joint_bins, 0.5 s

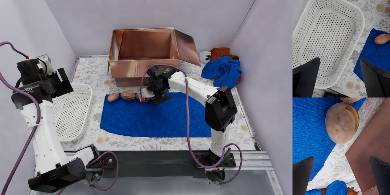R joints 41 113 94 -53 2 -80, 362 -43 113, 27 17 -95, 82 48 32, 91. L joints 23 64 83 -62 0 0, 249 411 303, 68 29 -68, 39 -92 0, 69. Camera -126 23 852, 51 2 -86, 0 -100 -2

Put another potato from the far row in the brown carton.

129 127 126 130 128 128 253 128 128 128 128 128 128 191
